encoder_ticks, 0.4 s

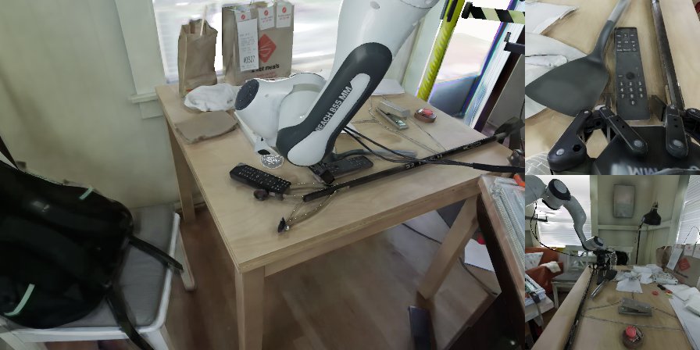R joints 6 51 -20 -103 -17 125 -37, 476 -229 18, -49 -42 -77, -65 76 0, 64. Camera 476 466 557, 18 -75 -63, -97 -25 2
2115,2628,1815,872,1850,3472,1631,64

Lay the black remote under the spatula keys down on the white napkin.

2115,2628,1815,871,1850,3472,1631,23
